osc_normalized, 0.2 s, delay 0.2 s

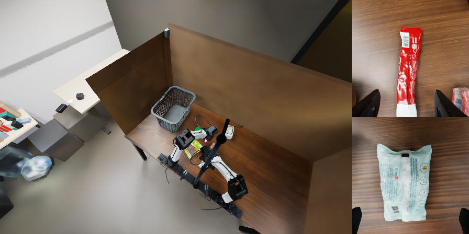R 183 -5 95, 21 -3 -98, -12 -99 0, 104. L 426 106 73, 49 -5 -87, -16 -99 -3, 54. Camera -250 27 1274, 46 33 -82, 58 -82 0

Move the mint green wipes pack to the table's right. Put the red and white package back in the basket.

[0.028, -0.003, -0.177, -0.006, 0.007, 0.009, -1.00, 0.042, -0.003, -0.095, -0.004, 0.000, -0.002, -0.03]
